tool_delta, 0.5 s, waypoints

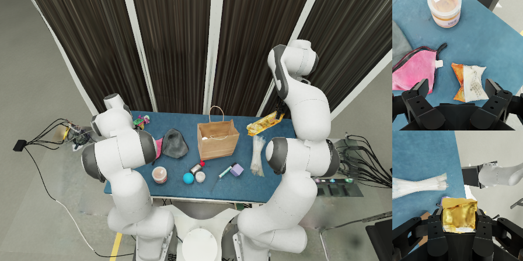R 398 821 612, -14 84 -53, -24 -55 -80, 41. L -341 1088 588, 18 94 -29, -80 -3 -60, 85. Camera 1229, 1 85 53, 100 -1 0

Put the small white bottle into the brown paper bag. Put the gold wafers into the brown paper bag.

R500500500500500500460 L465532534505512497501
